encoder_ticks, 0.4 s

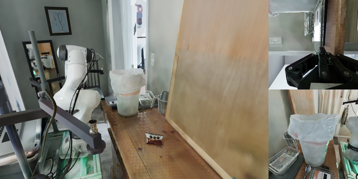R joints 80 36 21 -125 -77 78 72, 179 438 27, 98 -17 -8, -9 -1 -100, 1. Camera 77 -878 635, 26 89 -37, 96 -28 0
2959,2456,2290,623,1176,2940,2867,1

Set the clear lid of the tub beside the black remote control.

2975,2480,2283,647,1181,2910,2887,0
